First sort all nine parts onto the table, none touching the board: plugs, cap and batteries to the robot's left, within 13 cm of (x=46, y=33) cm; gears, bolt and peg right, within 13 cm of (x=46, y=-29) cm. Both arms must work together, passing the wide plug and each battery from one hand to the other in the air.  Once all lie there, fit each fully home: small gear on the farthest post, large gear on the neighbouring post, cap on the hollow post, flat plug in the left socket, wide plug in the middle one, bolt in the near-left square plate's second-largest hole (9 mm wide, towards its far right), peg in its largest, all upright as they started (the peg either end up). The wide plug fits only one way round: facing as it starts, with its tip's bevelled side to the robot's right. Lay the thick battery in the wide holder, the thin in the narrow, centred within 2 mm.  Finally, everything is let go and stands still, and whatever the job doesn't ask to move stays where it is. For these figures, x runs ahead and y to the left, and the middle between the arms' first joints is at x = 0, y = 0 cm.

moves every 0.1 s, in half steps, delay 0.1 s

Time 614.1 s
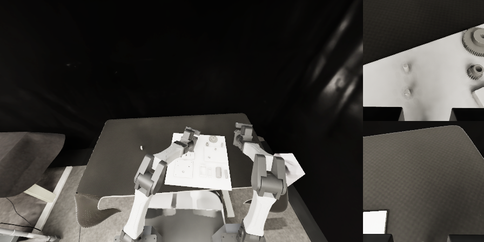C546 R588705398513562578599500483013 L513711391536567565587500451011

R512508512508502499490
R510512509506502497490
R507514507
R507518503
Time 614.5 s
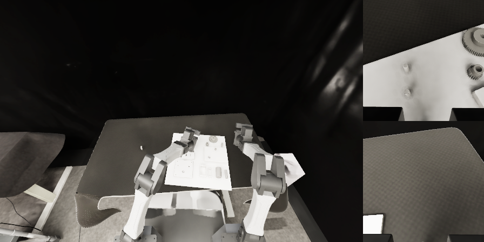C546 R589706399514560579598500483013 L513711391536567565587500451011

R506520501
R506520499
R506520497
R505518495
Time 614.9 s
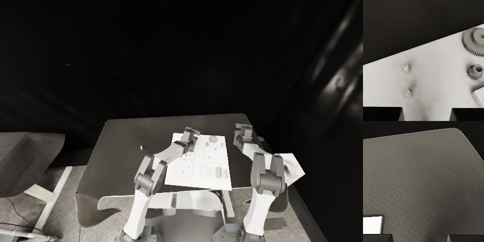C546 R590707400514559579598500483013 L513711391536567565587500451011

R505518493
R505518491
R505518491
R505518491
